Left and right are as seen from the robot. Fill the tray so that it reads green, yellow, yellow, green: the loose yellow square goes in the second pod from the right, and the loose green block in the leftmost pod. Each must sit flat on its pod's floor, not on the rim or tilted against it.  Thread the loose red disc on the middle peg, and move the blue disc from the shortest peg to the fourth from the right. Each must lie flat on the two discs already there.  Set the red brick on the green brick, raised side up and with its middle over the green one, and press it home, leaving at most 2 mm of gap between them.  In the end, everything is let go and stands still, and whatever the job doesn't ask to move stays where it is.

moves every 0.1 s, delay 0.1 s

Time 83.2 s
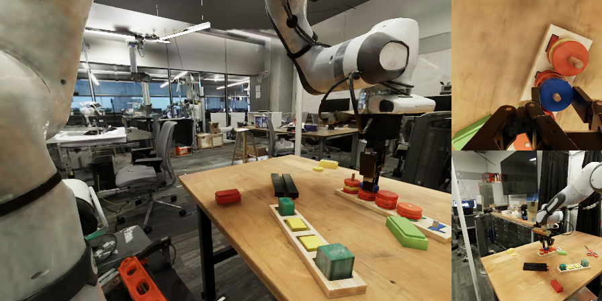C513 R586550355499600500577500564036e484433319

R497503500
R497502500500500500514
R497501500500500500512
R497501500500500500512
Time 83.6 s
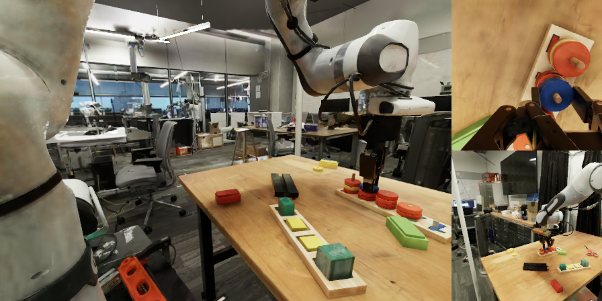C513 R586551355499600500577500564045e484433319

R497501500500500500507
R497500500
R497500500
R498499499
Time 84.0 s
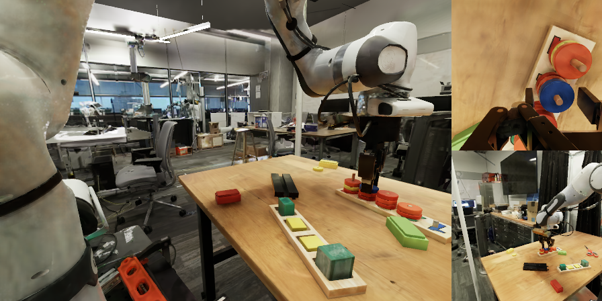C513 R585551356499600500576500564049e484433319

R499498499
R499498499
R499498499
R499498499
R499491499
R499484499
R494474500500493500508
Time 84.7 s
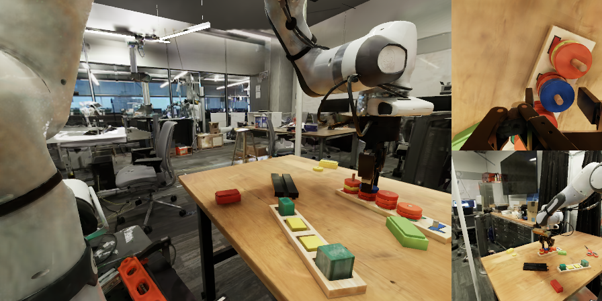C513 R586550355500600500577500564048e483432318

R489466500500486501508
R474468501499482502506
R461472501499481502500
R452478501499482502500
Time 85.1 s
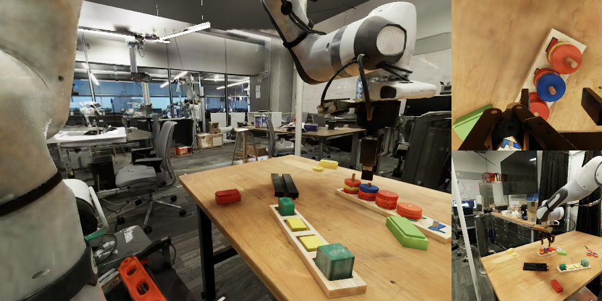C513 R581540357501600502566498575057e477427316

R446485501498482502500
R444490500498481501500
R445493500498481501500
R446495500499481500500
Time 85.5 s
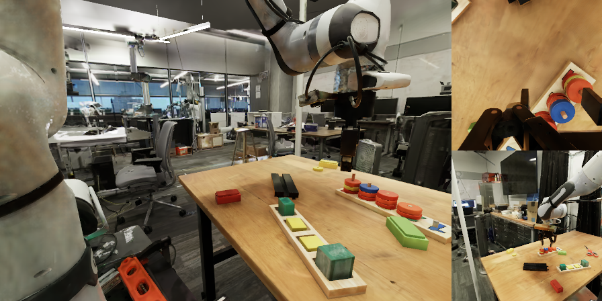C513 R567538358498600501554500584057e468423313

R448497500499482499500
R450498500499482498500
R450499500499482498500
R450499501499482498500
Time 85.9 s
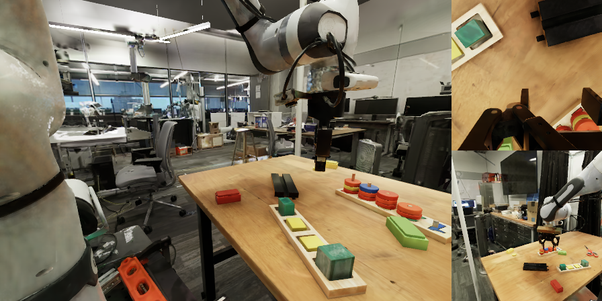C513 R550538360497600501537500593057e457418308

R452500501499482498500
R452500501499482497500
R453501501499481497500
R454501501499481497500
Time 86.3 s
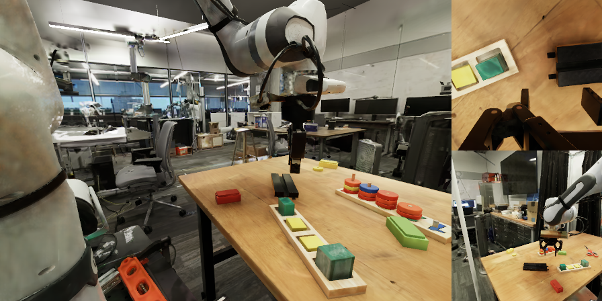C513 R536540361497600501523500597057e449416305

R454502501499481497500
R455503501499482497500
R456504502500482497500
R457505502500482497500
